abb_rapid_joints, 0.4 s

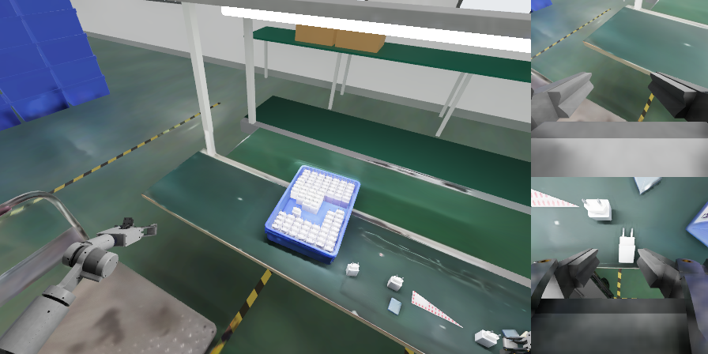R joints 59 -53 -66 -87 54 73 23, 279 -697 104, 1 0 -100, -49 -87 0, 56. L joints 79 96 -97 -81 12 43 -17, 688 473 161, 74 0 -67, -1 -100 0, 74. Torso joints 176. Base. Camera 105 -1 956, 74 1 -68, 1 -100 0
T_ROB_R: MoveAbsJ [58.7,-53.4,-66.1,-87.1,54.2,72.8,22.9], vmax, fine, tool0;
T_ROB_R: g_MoveTo 55.5;
T_ROB_L: MoveAbsJ [79.0,96.3,-97.0,-81.5,11.9,43.3,-17.1], vmax, fine, tool0;
T_ROB_L: g_MoveTo 74.2;
Set_torso [176.0];
Set_base [0.0,0.0,0.0];

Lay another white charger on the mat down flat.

T_ROB_R: MoveAbsJ [46.8,-74.6,-65.0,-99.3,25.3,40.0,29.1], vmax, fine, tool0;
T_ROB_R: g_MoveTo 57.9;
Set_base [-0.1,0.0,0.0];
